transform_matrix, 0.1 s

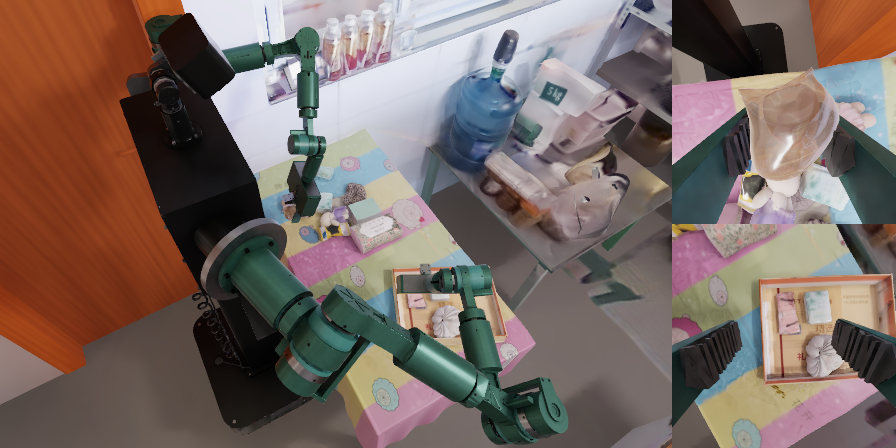R 384 -267 170, 21 37 -90, 88 -47 2, 79. L 197 170 99, -32 7 -94, 13 99 3, 43. Camera -75 -649 1230, 27 52 -81, 89 -46 0
right matrix: 0.418 0.883 0.214 0.384 0.802 -0.469 0.369 -0.267 0.426 0.017 -0.905 0.170; gripper: 0.079
left matrix: -0.938 0.133 -0.320 0.197 0.117 0.991 0.070 0.170 0.326 0.028 -0.945 0.099; gripper: 0.043

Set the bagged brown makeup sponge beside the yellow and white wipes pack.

right gripper: 0.080
left matrix: -0.955 0.020 -0.296 0.202 0.008 0.999 0.040 0.155 0.297 0.035 -0.954 0.093; gripper: 0.000
